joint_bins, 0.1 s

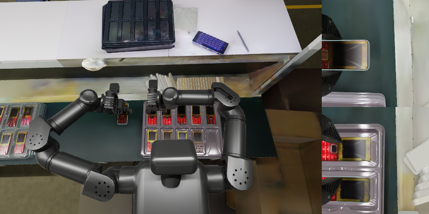R joints -89 -17 96 -99 -172 3 -82, 371 56 110, 0 0 -100, -3 -100 0, 68. L joints -111 70 -115 -112 167 48 72, 372 261 115, 0 -1 -100, -4 -100 1, 60. Camera 29 32 1144, 35 -1 -94, -3 -100 -1

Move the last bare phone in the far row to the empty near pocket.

129 131 128 131 129 128 128 163 128 128 128 128 128 128 128 102
